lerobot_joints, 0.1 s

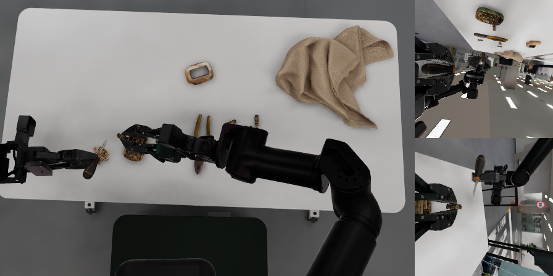R joints -73 -33 109 -99 -64 -4 2, 409 156 139, 20 91 -37, 97 -22 -1, 11. L joints -71 63 -107 -68 109 59 -80, 344 225 177, 6 -100 4, 18 6 98, 18. Camera 180 -61 1291, 20 0 -98, 2 -100 0
{"right_j1.pos": -73.2, "right_j2.pos": -33.4, "right_j3.pos": 108.6, "right_j4.pos": -99.2, "right_j5.pos": -63.9, "right_j6.pos": -4.1, "right_j7.pos": 1.7, "right_grip.pos": 12, "left_j1.pos": -70.7, "left_j2.pos": 63.3, "left_j3.pos": -107.3, "left_j4.pos": -68.0, "left_j5.pos": 109.3, "left_j6.pos": 58.9, "left_j7.pos": -79.8, "left_grip.pos": 19}

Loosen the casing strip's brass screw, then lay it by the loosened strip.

{"right_j1.pos": -79.3, "right_j2.pos": -33.7, "right_j3.pos": 110.2, "right_j4.pos": -101.3, "right_j5.pos": -66.0, "right_j6.pos": 5.6, "right_j7.pos": 3.2, "right_grip.pos": 0, "left_j1.pos": -71.5, "left_j2.pos": 65.2, "left_j3.pos": -107.2, "left_j4.pos": -69.8, "left_j5.pos": 109.2, "left_j6.pos": 59.3, "left_j7.pos": -78.3, "left_grip.pos": 0}
